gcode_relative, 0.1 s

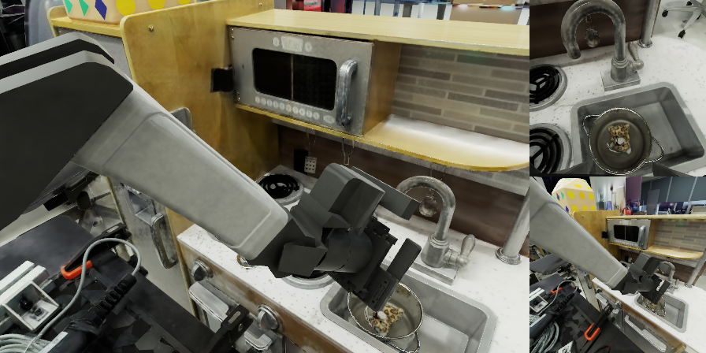R 561 -191 111, 77 -18 -61, -24 -97 0, 73. Camera 202 -324 543, 61 57 -55, 66 -75 -5

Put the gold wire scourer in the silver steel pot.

M2
